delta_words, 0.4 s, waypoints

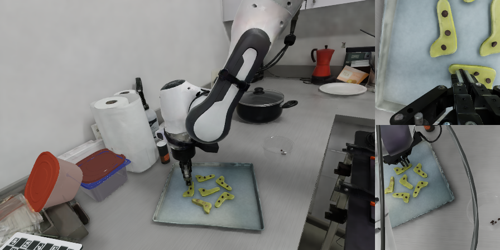R -58 465 491, 0 100 0, 8 0 -100, 6. Camera 488, -6 45 89, 99 13 0

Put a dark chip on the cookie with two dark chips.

R right 1 up 2 tipaway 0 open 15
